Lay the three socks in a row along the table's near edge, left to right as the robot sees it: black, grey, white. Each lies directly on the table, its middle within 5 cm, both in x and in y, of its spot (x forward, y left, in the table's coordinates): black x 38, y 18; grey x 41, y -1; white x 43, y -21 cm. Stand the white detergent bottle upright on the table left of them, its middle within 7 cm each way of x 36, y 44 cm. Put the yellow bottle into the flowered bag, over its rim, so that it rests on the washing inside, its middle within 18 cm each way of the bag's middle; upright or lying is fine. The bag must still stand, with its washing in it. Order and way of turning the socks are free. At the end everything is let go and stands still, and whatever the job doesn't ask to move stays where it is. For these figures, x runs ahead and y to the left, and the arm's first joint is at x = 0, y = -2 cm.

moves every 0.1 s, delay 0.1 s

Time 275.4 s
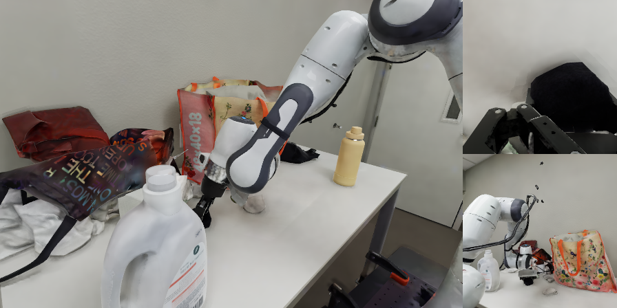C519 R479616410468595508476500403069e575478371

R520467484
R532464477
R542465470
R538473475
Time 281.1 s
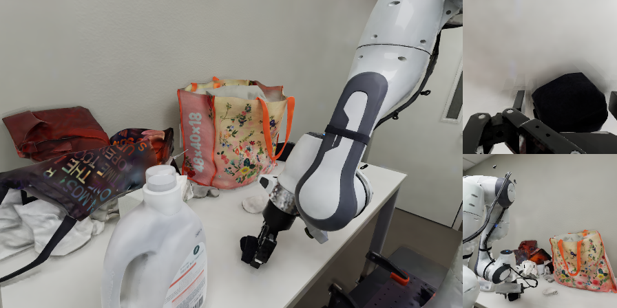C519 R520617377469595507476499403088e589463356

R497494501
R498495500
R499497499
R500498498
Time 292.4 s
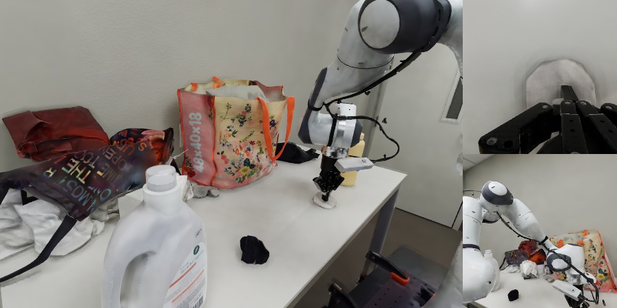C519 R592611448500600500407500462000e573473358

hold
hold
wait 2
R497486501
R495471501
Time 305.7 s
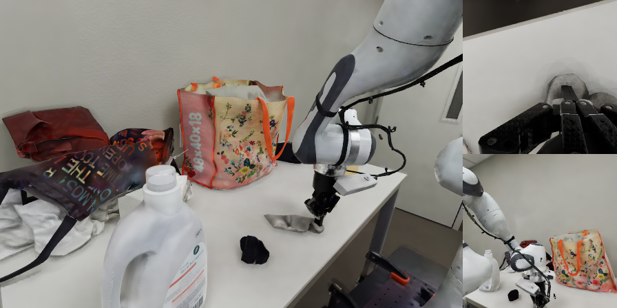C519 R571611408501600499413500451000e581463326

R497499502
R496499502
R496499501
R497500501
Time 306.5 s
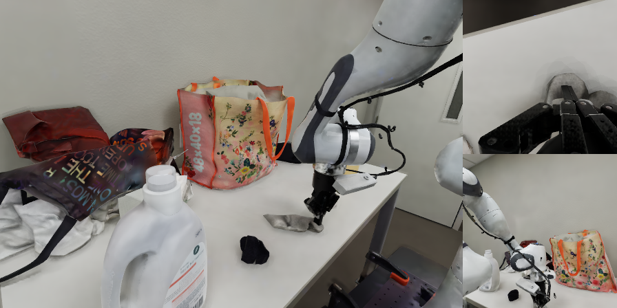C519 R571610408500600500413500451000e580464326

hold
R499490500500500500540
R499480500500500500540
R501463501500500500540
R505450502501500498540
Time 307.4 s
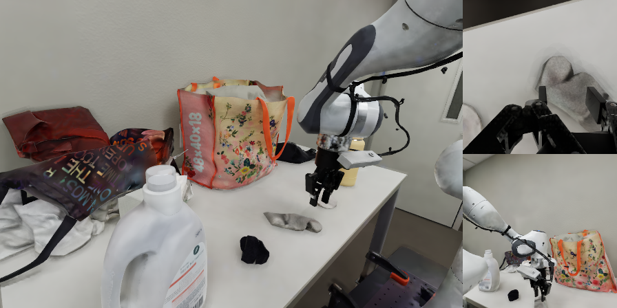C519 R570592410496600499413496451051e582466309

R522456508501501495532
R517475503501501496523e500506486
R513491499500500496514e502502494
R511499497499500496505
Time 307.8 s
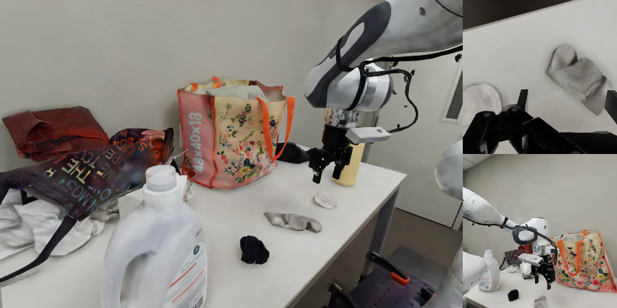C519 R573578413497600501413498451085e581470300

R511501496499501497500
R511501497499501497500
R509501497499501498500
R506501498
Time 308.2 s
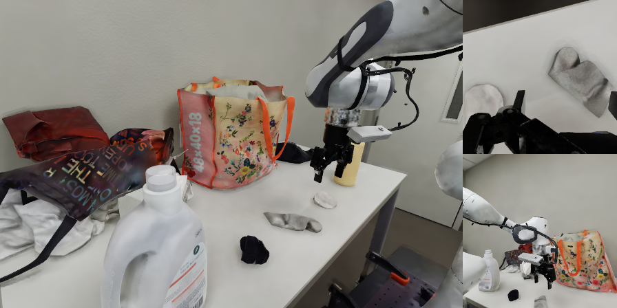C519 R575578413499600500414499450088e581470300

R503501498
hold
hold
hold
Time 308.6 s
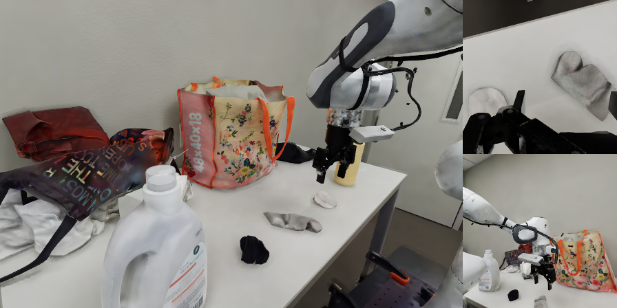C519 R576578412500600500413500450088e582470300

hold
R501499504501501500500e501499502
R503494513504502500500e505495505
R506487527508504502500e511490510
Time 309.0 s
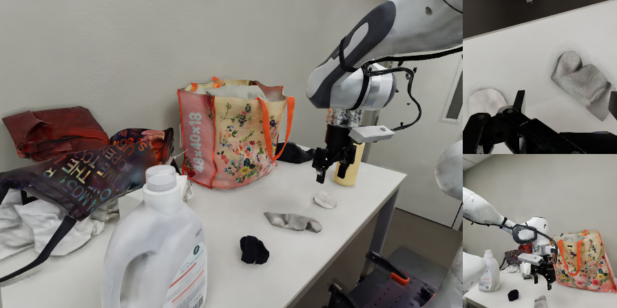C519 R576578412500600500413500451088e583469300

R510479544513506503500e519484516
R514473559517509505500e527478524
R519469571519511507500e534474533
R525466580521513508500e539471541
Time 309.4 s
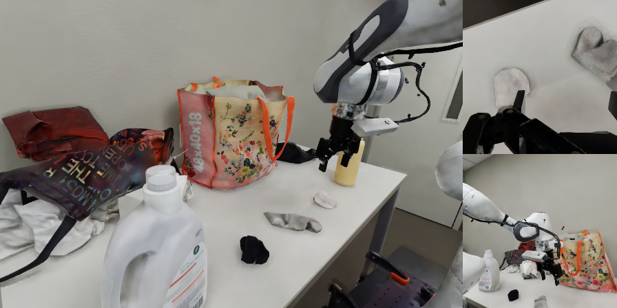C519 R582569426499599517409506459088e588466303

R533465586523515509500e543471548
R540467588524516510500e545473553
R547470587524517510500e545476557
R553475584524517509500e544481559
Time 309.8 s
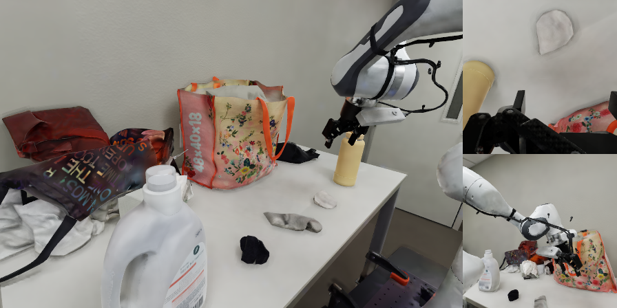C519 R593558447498592539404508475088e597460312

R558479579523517508500e541485560
R559483572522516507500e538490560
R558487564521515506500e534494558
R555490555520513505500e529498554
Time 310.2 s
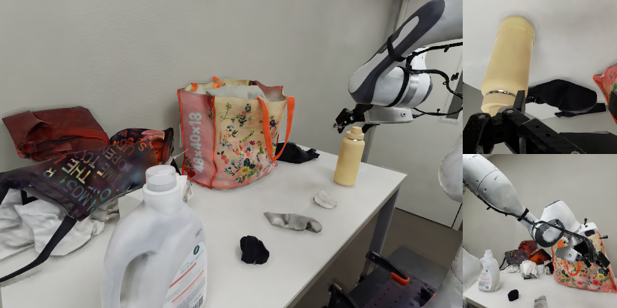C519 R615550471502578563400505497088e610455327

R549493546518511504500e525500548
R541495537515509503500e520502542
R532496529512507502500e515503534
R521497522509504501500e510503525
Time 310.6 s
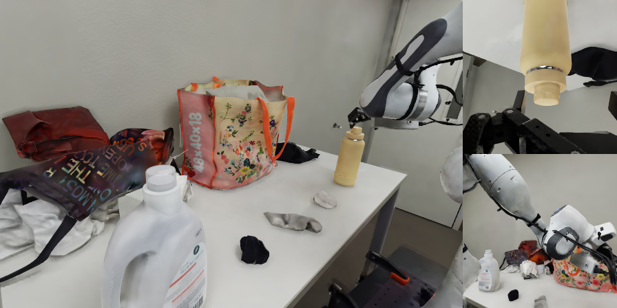C519 R628548480506568573400501507088e616455337

R511497515506502501500e506502517
R504497511504501500500
R502497508
R502497507
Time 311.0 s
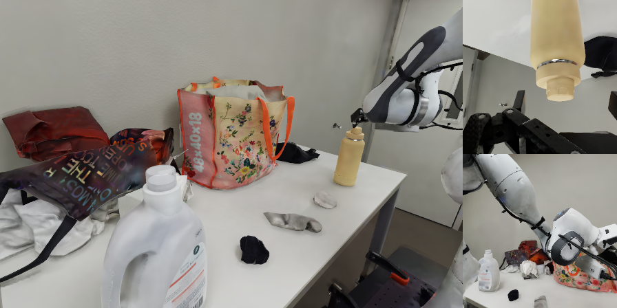C519 R631548483507565575400500510088e618455341

R504497506
R506497506
R505499505
R503500504
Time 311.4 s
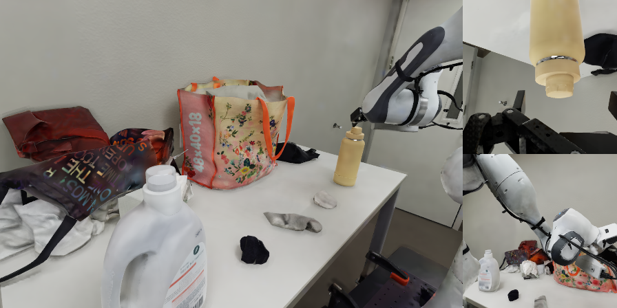C519 R632548484508564577401500510088e618455342

R501500503
hold
hold
hold
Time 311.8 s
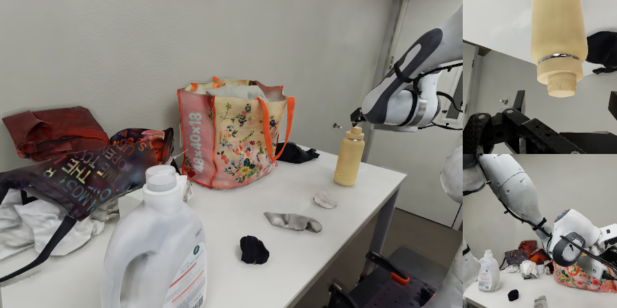C519 R632548485508563577401500511088e618456343

hold
hold
R500506506502499499500
R500513513505499499500
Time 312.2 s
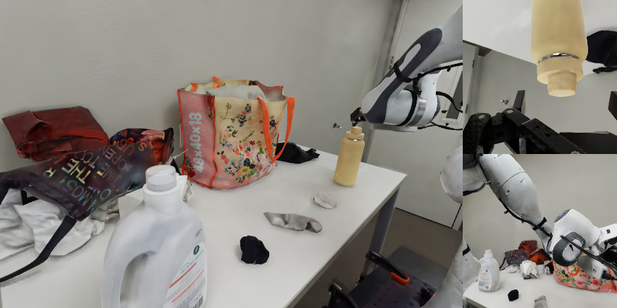C519 R632547485508563577401499511088e618456345

R501522523507499499500
R500529529507499499500
R500529532506498499500
R499521526504498498500
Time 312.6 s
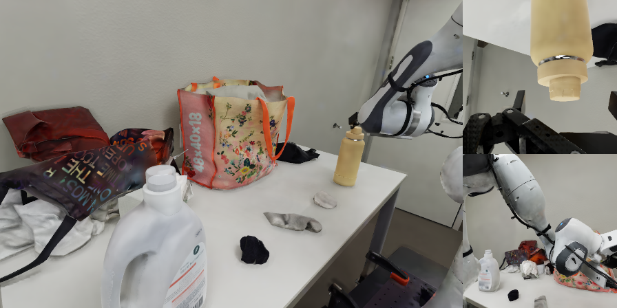C519 R633552489509558581401499511088e620458352

R499516524502498498500
R499511522
R498508520
R498507517
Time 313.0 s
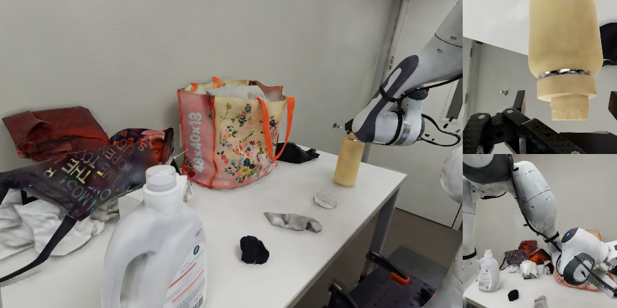C519 R633558496508556582401499511088e622461363

R498506514
R498506513
R499506512
R499506511
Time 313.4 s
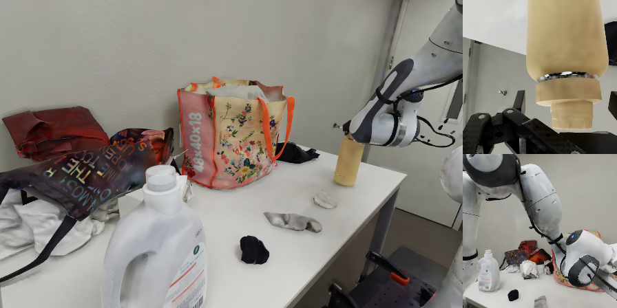C519 R634560500508556582401499511088e622463367

R499506511
R499504508
R498502506
R498501504
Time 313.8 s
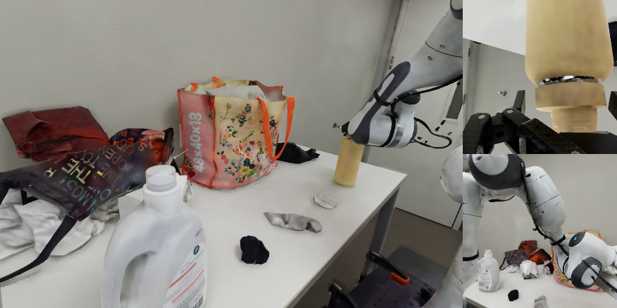C519 R634561502508556583401499511088e623464369

R498500502
R498500501
hold
hold
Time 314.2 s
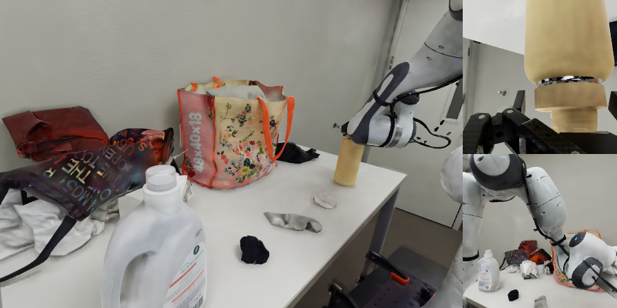C519 R633561502508556583401499510088e622465370

hold
hold
hold
hold
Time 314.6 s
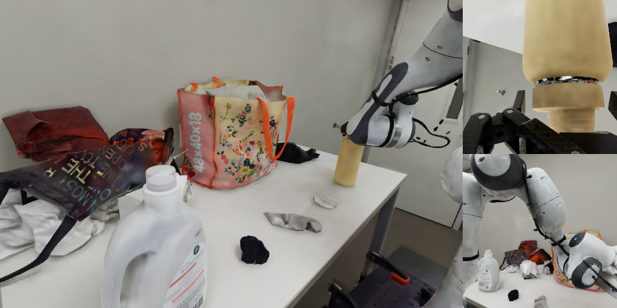C519 R633561502508556583400500510088e622465370

hold
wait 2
R500500500500500500460
R500499500500500500460
R500500500500500500460
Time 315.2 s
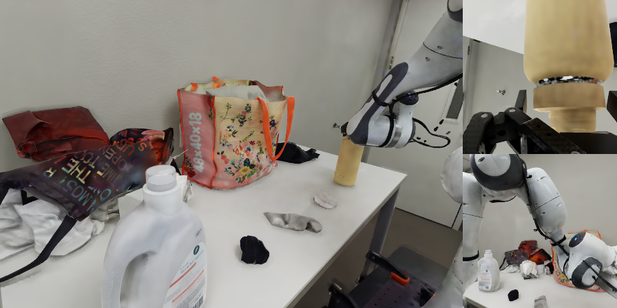C519 R633561502508556583400500510076e622465370

R500500500500500500460
R500500500500500500460
R500500500500500500460
R500500500500500500460
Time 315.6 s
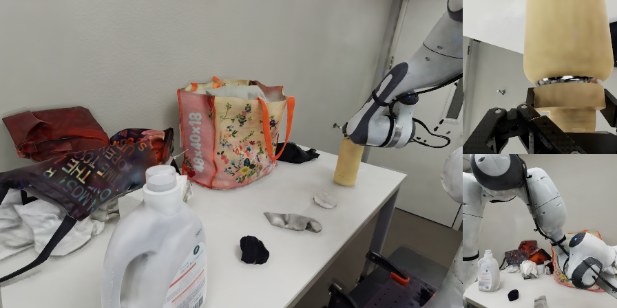C519 R633561502508556583400500510069e622465370

hold
R499486500
R497471500
R491448502500498500490
R484425502501497500490
R486428501502498500490
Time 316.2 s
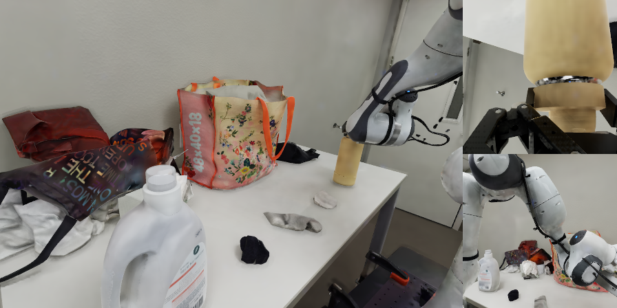C519 R632559503508557582400500509069e621464368

R482419499502497500490
R478417497502496500490
R475411498501496500490
R482428497501497500490
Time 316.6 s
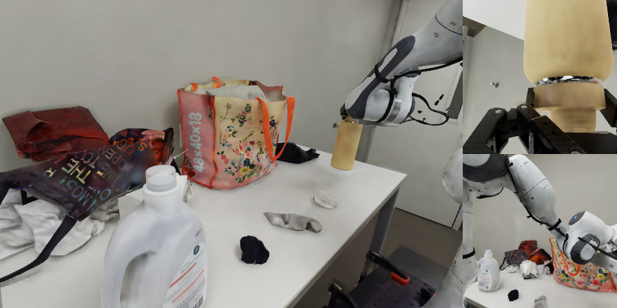C519 R627541505505556583400500506069e619459358

R482426497501497500490
R484424497501498499490
R482417499501497499490
R479408500502497500490
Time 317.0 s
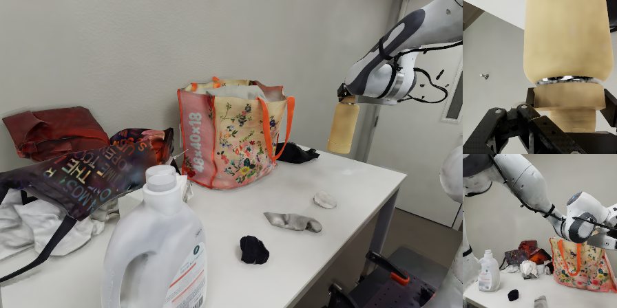C519 R620523506501556583400500501069e617457348

R485427498
R484427497501499500490
R481427498501498500490
R478418499501498501490
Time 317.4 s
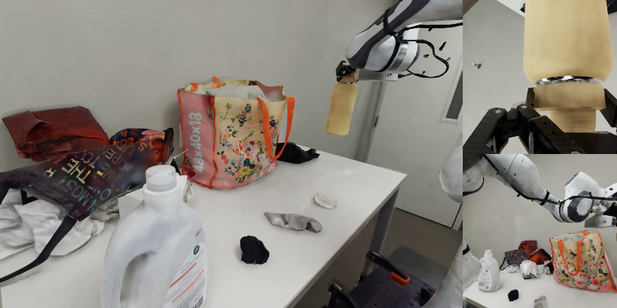C519 R613502507497555583400500497069e615455342

R475410500501498501490
R482429499
R482429499501499500490
R477430501501498500490
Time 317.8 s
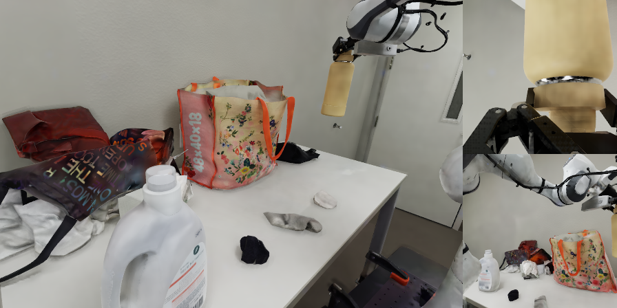C519 R607484507494555583400500493069e614455339

R470424503501497500490
R458421506502496501490
R451423509502496501490
R451438511502496501490
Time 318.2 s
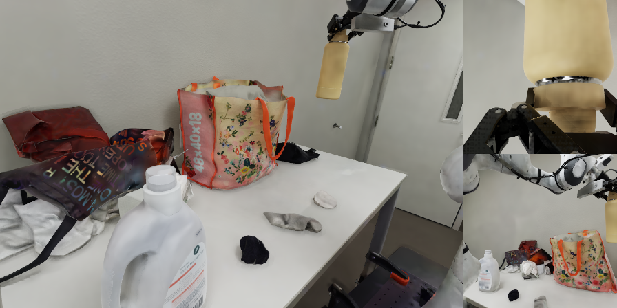C519 R594464507488555583401501486069e613455341

R455450513502496501490
R460460514502497502490
R474468512
R473472511502499501490
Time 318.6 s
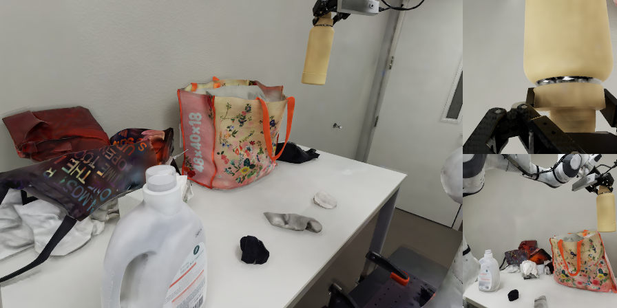C519 R579455510482554582402500479069e613456346

R470473510502498501490
R463473509502497501490
R469474507502498501490
R468477508502498502490
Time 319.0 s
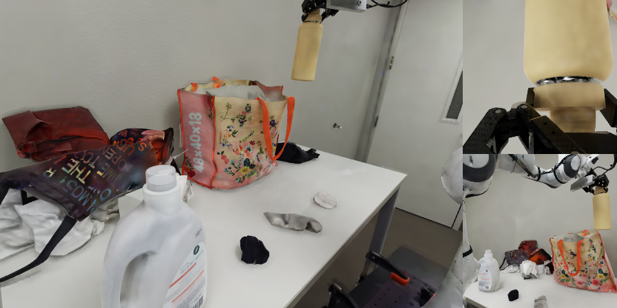C519 R568453512477553582404500473069e612457351

R466479508502498502490
R462480509502498501490
R469481508502499501490
R468481508502498502490
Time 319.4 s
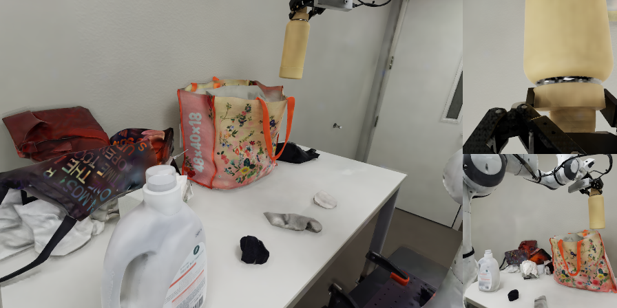C519 R557452513473553581405500469069e611459356

R467482509503498502490
R463482509503498502490
R470482508503499502490
R467482508502498502490
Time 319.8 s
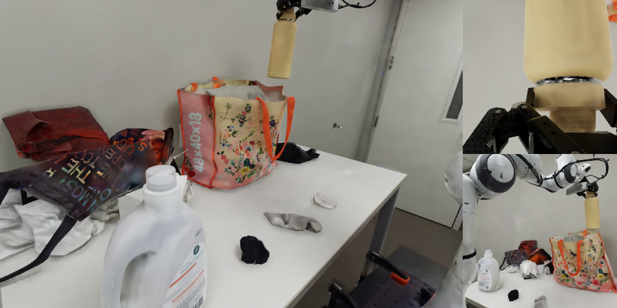C519 R545453515469552580407500463069e610461362

R466481509503498502490
R464480509503498502490
R470480508502499502490
R474481508502499502490
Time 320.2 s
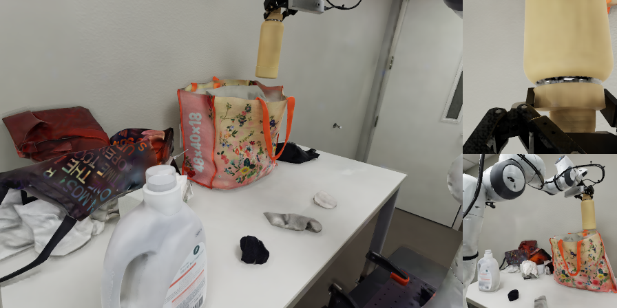C519 R532453517464551578410501457069e606465369

R479480508502499502490
R483480508503500502490
R486480507503501502490
R489480505502501502490
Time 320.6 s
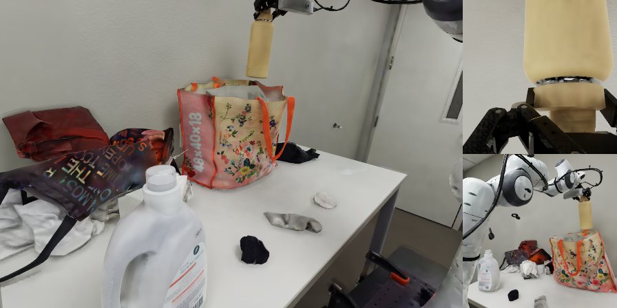C519 R524453518461550577411501454069e604468374

R492480504502501502490
R495480503502502502490
R497480503502502502490
R497480502502502501490
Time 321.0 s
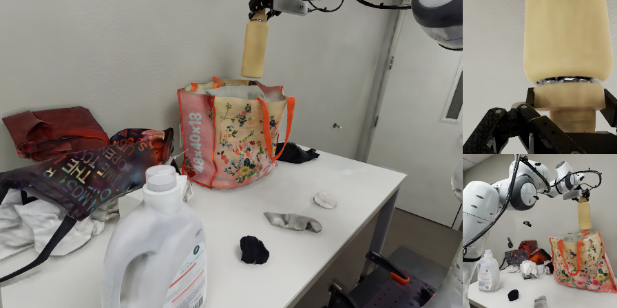C519 R519453520459550576412500452069e601471377

R497481502502502501490
R499481501502502501490
R502481501502503501490
R505481501502503501490
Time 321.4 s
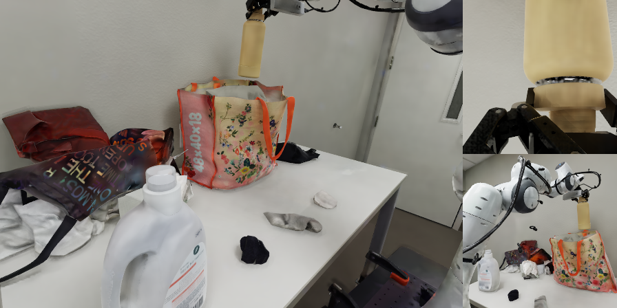C519 R517453520458550576413500451069e600472379

R506481500502503501490
R507481499502503501490
R507481499502503501490
R506484499501503501490
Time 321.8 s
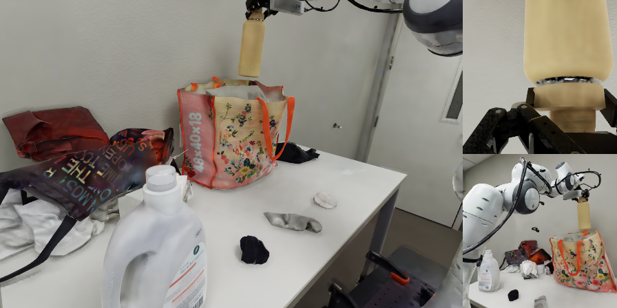C519 R517452520458549577412501452069e600473380

R503489499
R501495499
hold
R498502501
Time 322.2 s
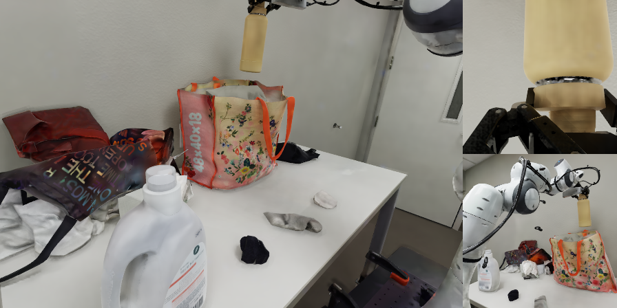C519 R519448520460548578411500454069e599473380

R499503501
hold
hold
hold
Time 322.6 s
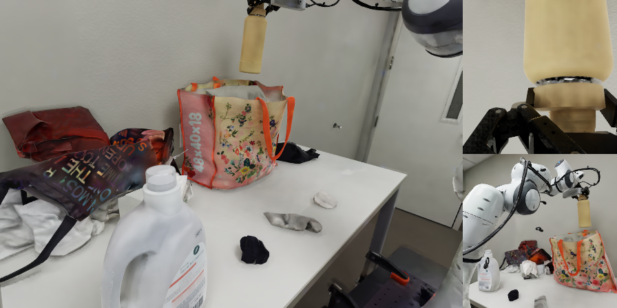C519 R518449520460549578411500454069e599473380

R500498499
hold
hold
hold
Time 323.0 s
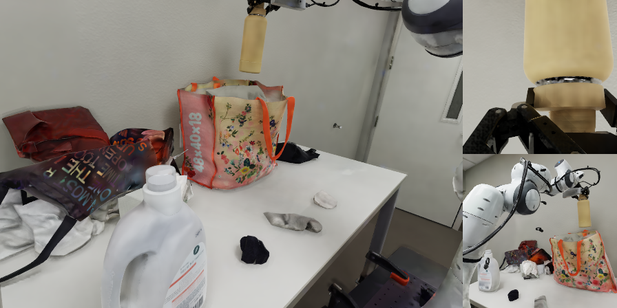C519 R518449520460548578411500454069e599473380

hold
R491505506502499501490
R481509512503499502490
R472517520505498503490
R465523526506497504490
R465525530507498504490
R470530529506498504490
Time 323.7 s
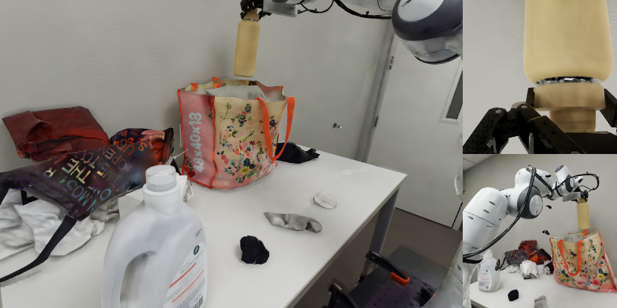C519 R510455524457545578413500451069e595478384

R475533526505499503490
R480533523504499503490
R486535520502500502490
R489536517
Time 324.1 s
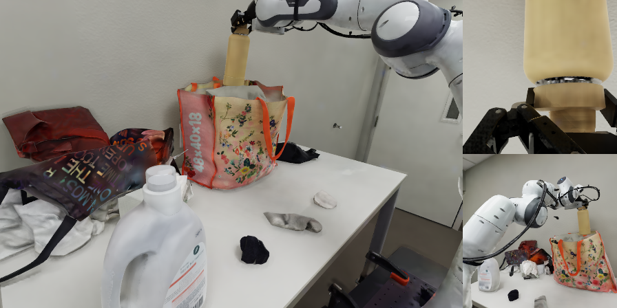C519 R503466530455543578413500450069e592485389

R491537515500501500490
R493540513499501499490
R494542512498500499490
R495542511498500499490
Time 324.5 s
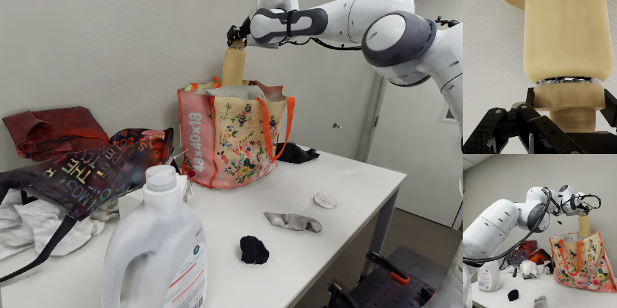C519 R500480535456546577413500450069e590490393

R496543510498500499490
R496544509498500498490
R496542508498500498490
R497531505
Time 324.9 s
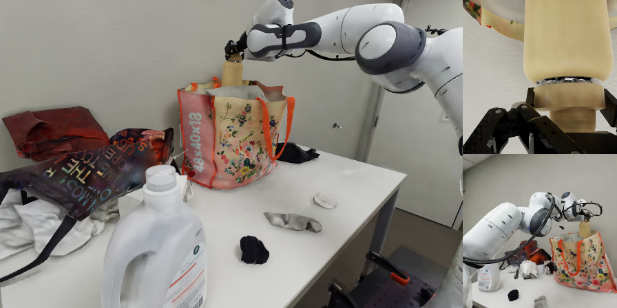C519 R498494537456550575413499450069e589493395

R498526504
R499521503500501499490
R500520503
R500518502
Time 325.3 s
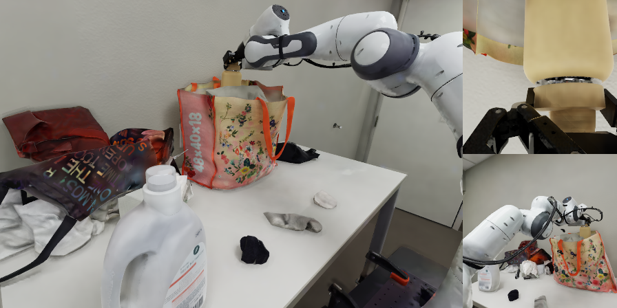C519 R497502539457552574414500450069e588496396

R500515502500501500490
R501513502
R501511502
R501511502500500500490
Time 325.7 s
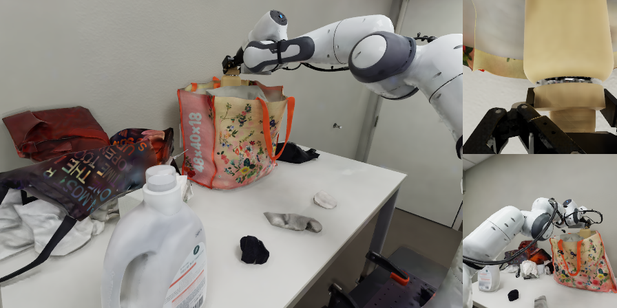C519 R497506539457553574413500450069e587497397

R501511501
R501510501
R501507501
R501504500
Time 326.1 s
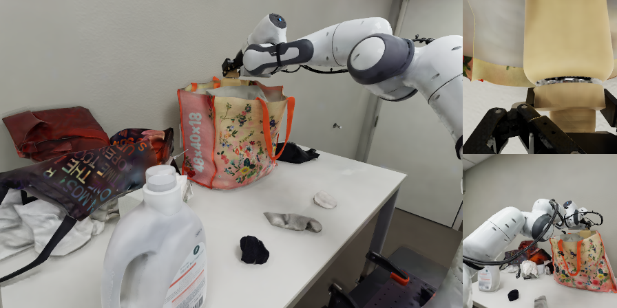C519 R497509540457553573413500450069e587498397

R502502500
R502501500
R502502500
R502502500
R502502500
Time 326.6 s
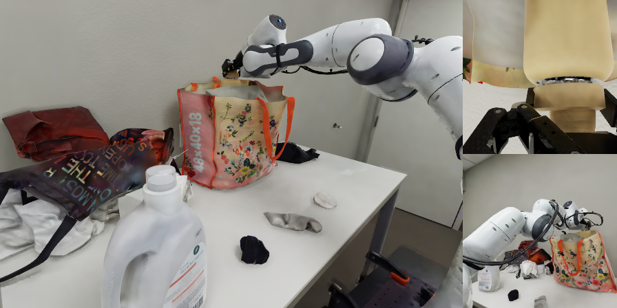C519 R497509540457553573414500450069e587498397

R502502499
R502501499
R503501499
R503501498
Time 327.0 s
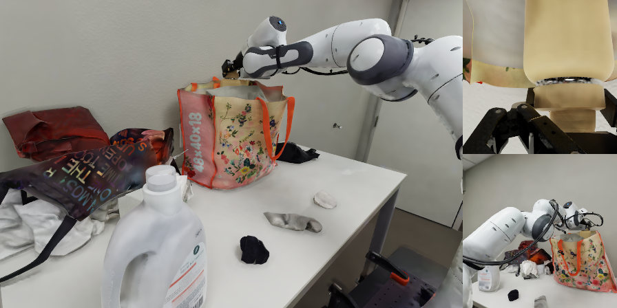C519 R497509540457552574414500450069e587498397

R502501498
R502501499
R502501499499500499519
R501501499499500499519
